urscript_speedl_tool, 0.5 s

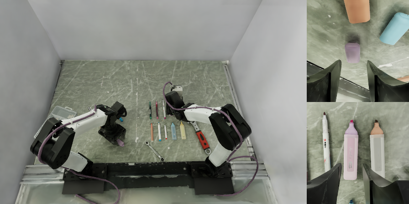R 143 929 521, -1 72 69, 100 -2 4, 35. L -145 929 332, 0 100 -1, 59 1 81, 42. Camera 968, 3 85 52, 100 -3 0

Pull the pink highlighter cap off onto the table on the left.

speedl(in_tool([0.025, 0.074, -0.090, 0.01, 0.01, 0.00]), a=5) # right
rq_move(89) # right
speedl(in_tool([0.075, -0.062, -0.074, -0.02, 0.01, 0.09]), a=5) # left
rq_move(95) # left
